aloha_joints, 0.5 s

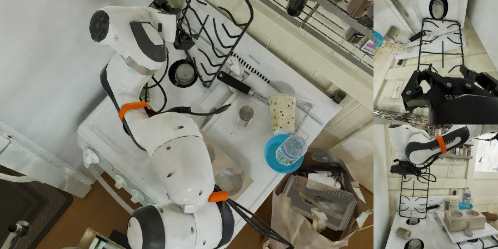R joints -15 35 58 -89 -75 112 93, 722 262 324, 59 -32 -74, 51 86 3, 85. Camera 210 -6 1512, 21 11 -97, 47 -89 0
[-0.255, 0.611, 1.004, -1.546, -1.306, 1.953, 1.629, 0.97]

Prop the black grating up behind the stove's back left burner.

done
